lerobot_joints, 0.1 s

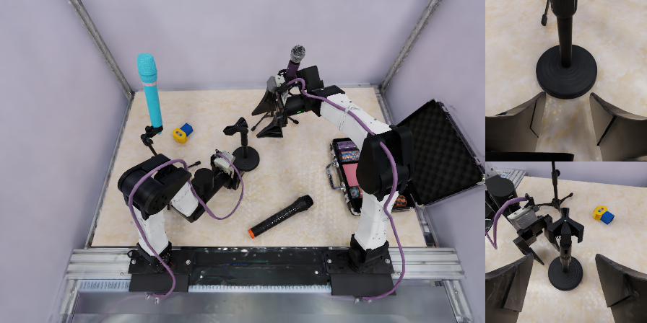R joints 19 114 97 -32 -75 -49, 387 -5 224, -16 97 -18, 99 16 -1, 85. L joints -35 110 19 78 0 0, 325 79 38, 79 -56 -24, -57 -82 0, 65. Camera -109 18 862, 49 3 -87, 0 -100 -4
{"right_j1.pos": 19.3, "right_j2.pos": 114.4, "right_j3.pos": 97.1, "right_j4.pos": -31.8, "right_j5.pos": -74.8, "right_j6.pos": -48.8, "right_grip.pos": 94, "left_j1.pos": -35.2, "left_j2.pos": 110.3, "left_j3.pos": 18.8, "left_j4.pos": 77.9, "left_j5.pos": 0.1, "left_j6.pos": -0.3, "left_grip.pos": 72}

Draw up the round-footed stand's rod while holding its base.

{"right_j1.pos": 19.3, "right_j2.pos": 114.4, "right_j3.pos": 97.1, "right_j4.pos": -31.8, "right_j5.pos": -74.8, "right_j6.pos": -48.8, "right_grip.pos": 94, "left_j1.pos": -35.3, "left_j2.pos": 109.5, "left_j3.pos": 20.3, "left_j4.pos": 85.1, "left_j5.pos": 0.6, "left_j6.pos": 0.3, "left_grip.pos": 71}
